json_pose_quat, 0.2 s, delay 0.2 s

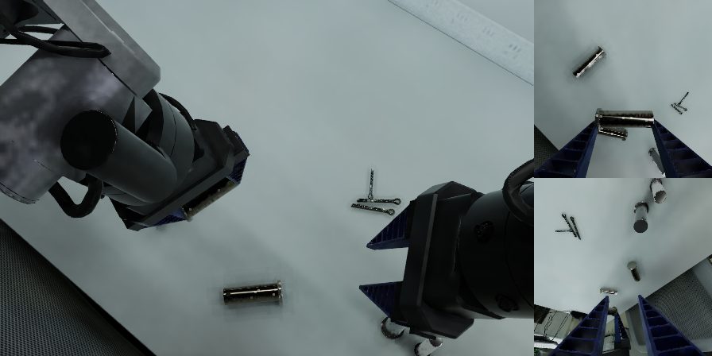R 372 -176 157, -5 41 -91, -89 -44 -15, 38. L 343 8 113, 31 -2 -95, 89 -34 30, 66. Camera 177 -207 717, 33 27 -91, 63 -78 0
{"right": {"position": [0.372, -0.176, 0.157], "rotation": [0.167, -0.838, 0.504, 0.130], "gripper": 0.038}, "left": {"position": [0.343, 0.008, 0.113], "rotation": [0.098, 0.811, 0.564, 0.121], "gripper": 0.066}}

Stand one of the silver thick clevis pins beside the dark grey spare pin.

{"right": {"position": [0.371, -0.148, 0.175], "rotation": [0.224, -0.854, 0.436, 0.173], "gripper": 0.039}, "left": {"position": [0.344, -0.011, 0.132], "rotation": [0.191, 0.864, 0.444, 0.141], "gripper": 0.055}}
